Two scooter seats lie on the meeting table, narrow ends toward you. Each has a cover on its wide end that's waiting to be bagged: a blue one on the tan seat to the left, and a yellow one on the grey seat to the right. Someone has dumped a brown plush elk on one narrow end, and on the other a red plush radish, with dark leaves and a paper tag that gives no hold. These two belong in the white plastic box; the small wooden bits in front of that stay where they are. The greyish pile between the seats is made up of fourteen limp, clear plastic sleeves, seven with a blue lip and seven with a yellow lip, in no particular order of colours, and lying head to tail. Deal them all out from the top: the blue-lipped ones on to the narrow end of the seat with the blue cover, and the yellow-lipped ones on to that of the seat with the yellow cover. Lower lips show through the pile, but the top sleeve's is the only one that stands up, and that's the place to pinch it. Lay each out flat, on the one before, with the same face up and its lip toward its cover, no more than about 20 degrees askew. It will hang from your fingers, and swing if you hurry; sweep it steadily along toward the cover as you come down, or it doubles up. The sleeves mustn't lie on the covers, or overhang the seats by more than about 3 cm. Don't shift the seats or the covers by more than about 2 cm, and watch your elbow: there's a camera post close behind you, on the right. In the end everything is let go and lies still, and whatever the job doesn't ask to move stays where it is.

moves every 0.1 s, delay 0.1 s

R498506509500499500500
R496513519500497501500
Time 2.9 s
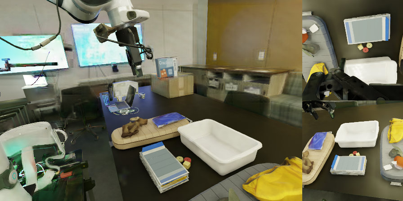C518 R488518389516599500474505596087e376434326

R494521530500496501500
R494526538500495501500
R495527539500496501500
R496527540500496502500
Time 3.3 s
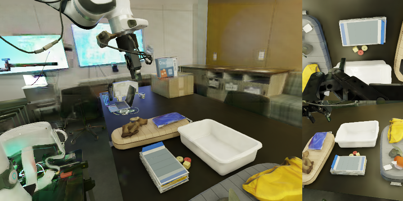C518 R485524397515599500469505595087e380433328

R497526541500496502500
R499524542501496501500
R500523544501496501500
R500524544500495501500
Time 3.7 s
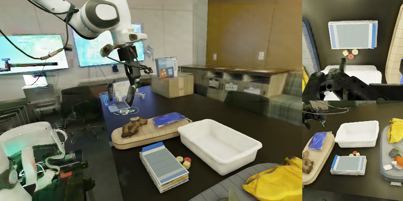C518 R482532408513599500464504593087e386433332

R501523543500495501500
R501524544499495501500
R502524545499496501500
R502524545500496501500
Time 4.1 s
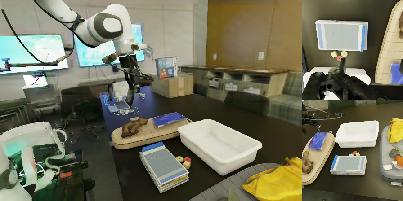C518 R479540419510599501458504591087e394434337

R502525546500496501500
R502525546500495500500
R502525545500495500500
R501525546500495501500
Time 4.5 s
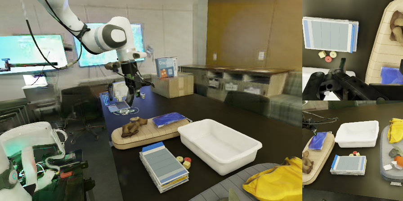C518 R477548430508600501453503588087e403436343

R501525546500495501500
R502525546500496501500
R502526547500496501500
R501526548500496501500
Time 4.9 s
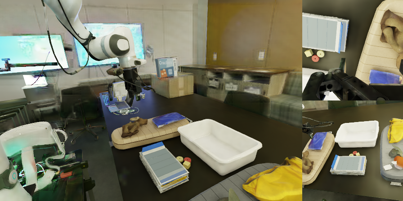C518 R475556442506600500447503585087e412440350

R501526547500496501500
R501526548500495500500
R501527548500495500500
R501526547500496501500
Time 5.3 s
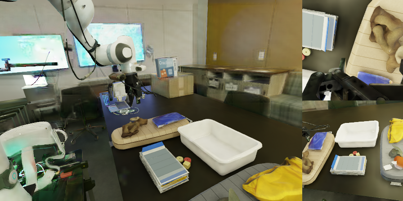C518 R473564453504600500442502582087e420446358

R501527548500496501500
R502527547500496501500
R502527545499496501500
R502528544499496501500
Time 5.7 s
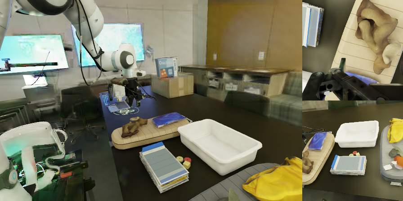C518 R470572466502600501437500578087e426454366

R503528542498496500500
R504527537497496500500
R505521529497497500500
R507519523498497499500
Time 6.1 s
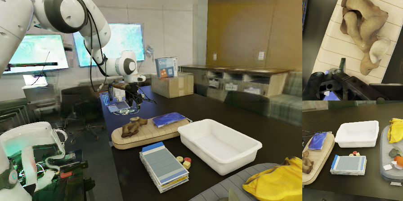C518 R468580477500600502434499575087e430463374

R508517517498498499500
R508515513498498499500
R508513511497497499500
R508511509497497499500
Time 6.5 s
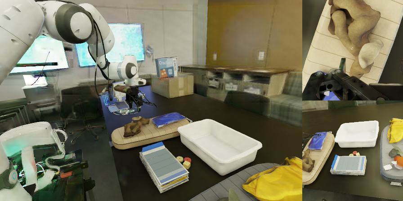C518 R468586482499600502433498574087e432469378

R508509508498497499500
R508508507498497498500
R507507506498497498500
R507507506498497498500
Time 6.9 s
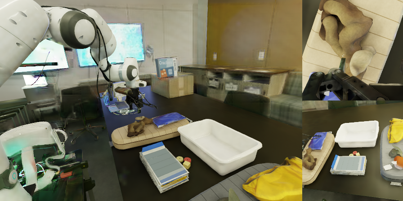C518 R468589484498600501432498573087e433472380

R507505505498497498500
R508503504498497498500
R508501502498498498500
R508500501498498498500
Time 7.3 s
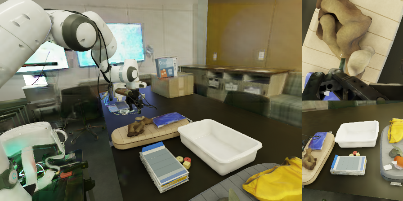C518 R467591485498600501431498573087e433474381

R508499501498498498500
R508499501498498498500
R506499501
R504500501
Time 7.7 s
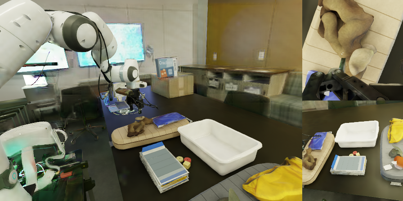C518 R469591485499600501431499572087e433474382

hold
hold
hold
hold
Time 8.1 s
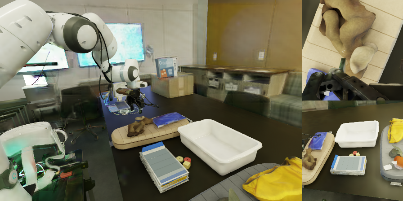C518 R469591485500600500430500571087e433475382

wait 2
R506502500500502500500
R513504500500503500500
R520507501500505500500
R524510503500506501500
R521516504500506501500
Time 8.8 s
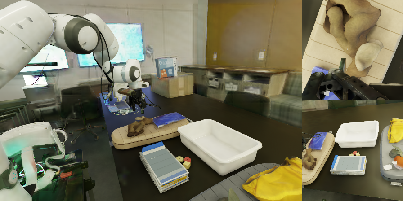C518 R473592485501600499432501573087e434477383

R517521505501505501500
R509528505501504502500
R504533505501503501500
R501535506
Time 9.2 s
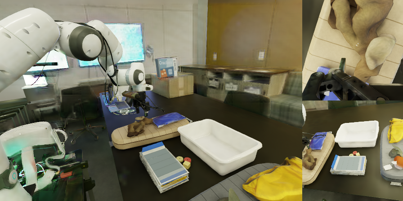C518 R479598484500600498434502575087e436482385

R501536507
R501531508503501500500
R502526509503501499500
R503517509503501499500
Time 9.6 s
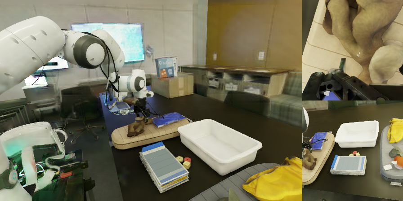C518 R478608484499600497434502575087e437488387

R503510509503502499500
R503505508504502499500
R503502507504502499500
R503501507503501499460
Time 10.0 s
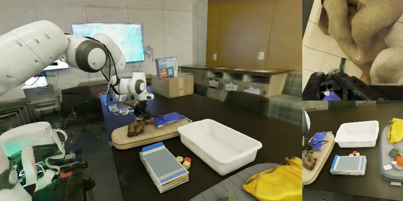C518 R478611484499600497434502575087e437491388

R502501506503501499460
R502501506503501499460
R501502505503501499460
R500502502502501500460
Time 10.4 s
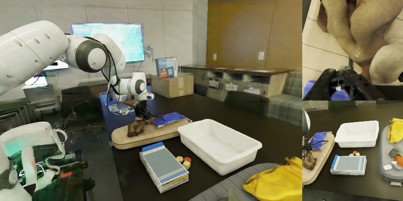C518 R479611485499600499434501575060e437491388

R500502500501501500460
R499502499500501500460
R499502499500501500460
R499501499500501500460
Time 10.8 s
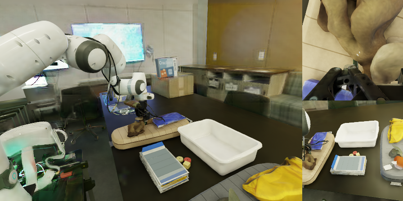C518 R479611486500600499434500575052e437491388

hold
hold
R498501499
R498501499
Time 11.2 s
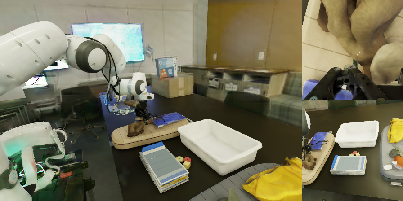C518 R479611486500600500435500576052e437491388

R498493499
R498484499
R498468499
R498453499
R497441497
R495434493
R493448489497500503490
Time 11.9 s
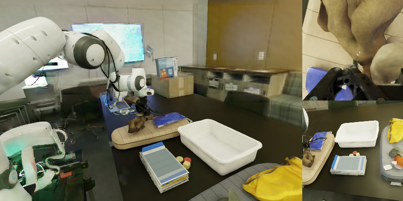C518 R481602489502600502435500576052e436487387

R492465487497500503490
R491480486497500504490
R491489487497500504490
R491491488497500505490
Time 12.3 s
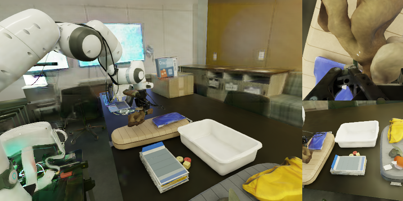C518 R481594488504600502435501576052e435482385

R492490490497500504490
R494488492498500504490
R496490495
R498493497
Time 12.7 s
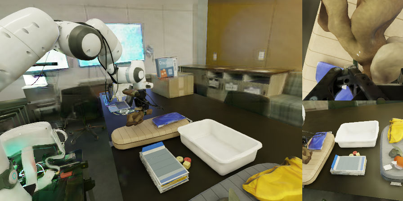C518 R479593486500600500436500577052e435481384

R499498498
hold
R500503500
R501503501
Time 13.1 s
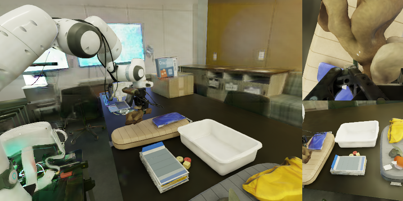C518 R479591485499600499435500576052e435479383

R501502502
R501501503
R501501503
R501501503
R501501503
R501501503
R512500499501499498490
R524499495502497497490
R537498491502495495490
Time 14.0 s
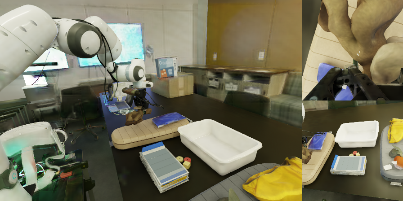C518 R479591485499600499435500576052e436479383

R547497488503494494490
R549497487502493493490
R550496487502493492490
R551495488502492491490
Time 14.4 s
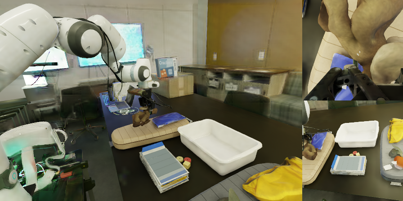C518 R490591480501600501431500572052e439479380

R550495489502492491490
R551495489502492490490
R552496488502492490490
R551496489502492491490
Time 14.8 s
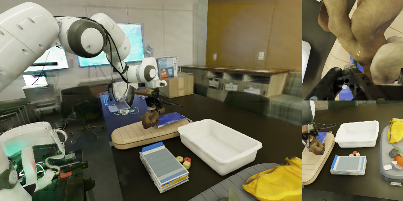C518 R504589476507600504426502567052e442479377

R551497489502492491490
R553497489502492491490
R552498491502492491490
R553500491502492491490
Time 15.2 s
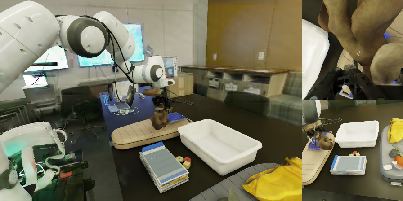C518 R517587470512599507422505562052e445480374

R554500492503492491490
R553500492503492491490
R554500492502492491490
R554500491502492490490
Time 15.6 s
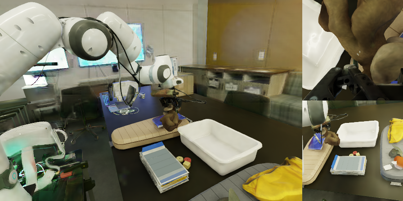C518 R531586465516598510418508557052e449482371

R553500493502492490490
R554500492502492491490
R555500492502492491490
R554499493502492491490
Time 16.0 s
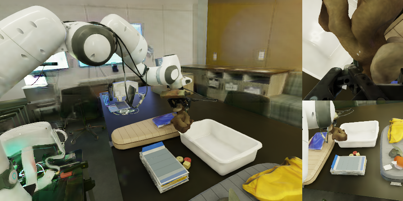C518 R544585460521597513415512551052e452486369

R554504493503492491490
R553509494503492491490
R551513495503493491490
R544525498503493491490
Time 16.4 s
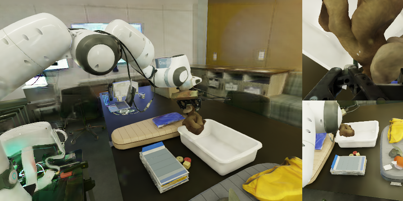C518 R558586455526595517412516545052e456492367

R537535501504492491490
R531541503504492491490
R523546505503494492490
R517546506502495493490
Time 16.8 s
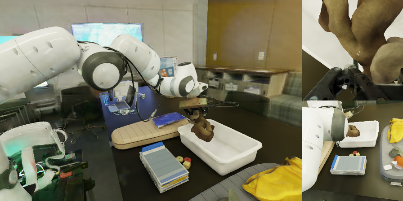C518 R566595453529593521410519539052e459503366

R513542507502496493490
R511531508502497494490
R510525508501498494490
R510520508500499495490
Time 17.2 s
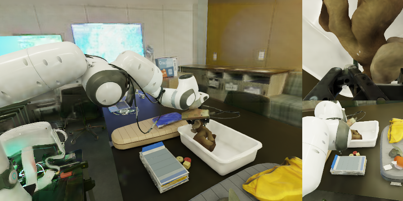C518 R567608452530592523409520537052e460514366

R509517508500499495490
R508516507500499495490
R507515506500499496490
R507513505500499496490
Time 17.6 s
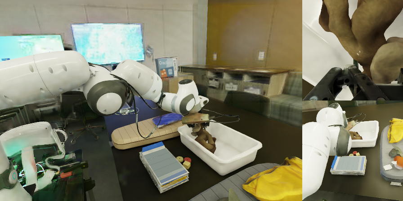C518 R568613453531592524409521536051e459520367

R506511505500499496490
R505511505499499497490
R504510505499499497490
R503509504e490527507
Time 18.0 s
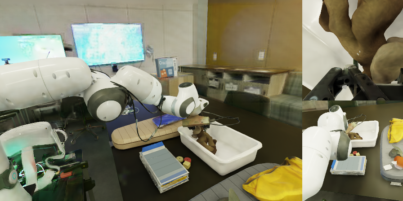C518 R569616453532591524409522536051e458526368

R503506504
R502504503
R502503503e495512504
R501503502
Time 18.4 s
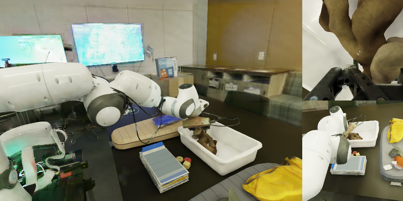C518 R570618454533591525409523536051e456530369

R500502503e497507502
R499502503e499505500
hold
R502501498
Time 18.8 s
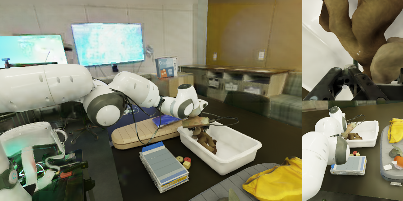C518 R569618455534591524409525534051e455532370

R502500498
R501500498
hold
hold
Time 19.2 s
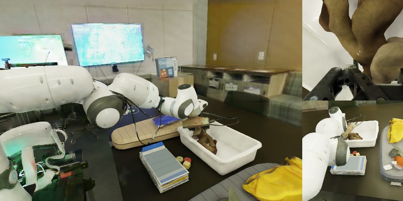C518 R570618455534591524410525535051e455533370

hold
hold
hold
R499500500500500500518
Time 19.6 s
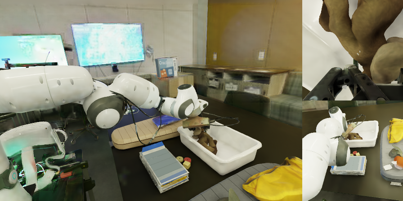C518 R570618454534591524410525535051e455533370

R499500500500500500518
R497489498500500500518
R495477497500500500513
R491455495
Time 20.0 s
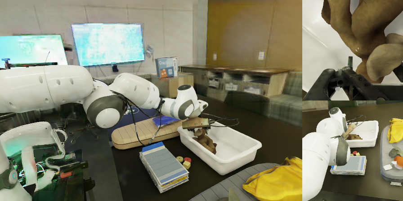C518 R570619454535591524410525536068e456530370

R487437491
R481426481500504502500
R476423471500508504500
R470441457499510505518
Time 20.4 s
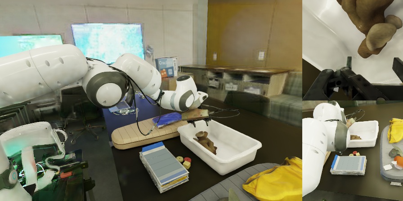C518 R570603455537589526411525539069e459512367

R465463447498510505518
R467478444498509504515
R473486442499510503506
R477487441500510502500
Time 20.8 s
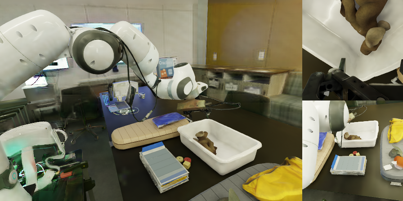C518 R564591444535591522415521548087e458489361

R480487444501510502500
R482487445501510501500
R483486445502510501500
R484486449502510501500
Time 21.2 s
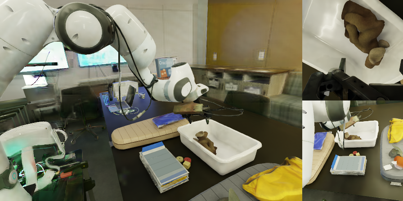C518 R559591430534592520419518555087e456478355

R484486448502510501500
R485486448502510501500
R486486451502510501500
R486486450502510501500
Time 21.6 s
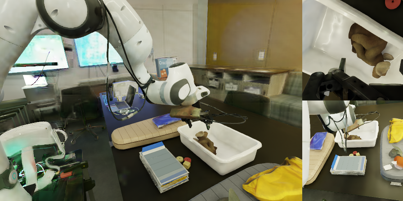C518 R555590415534593517424516563087e453470349

R487486450503511501500
R488486452503511501500
R488486451503511500500
R488486451503511500500
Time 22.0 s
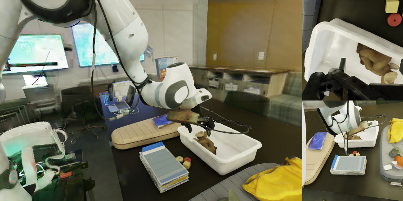C518 R551590402533593515429514570087e450464344

R489486453503511500500
R489486452503511500500
R489485451503511500500
R490485452503511500500
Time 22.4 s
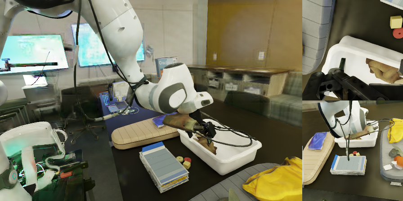C518 R548590388533594514436511576087e448459339

R490485452503511500500
R490485452503511500500
R491486454503510500500
R490486454503510500500
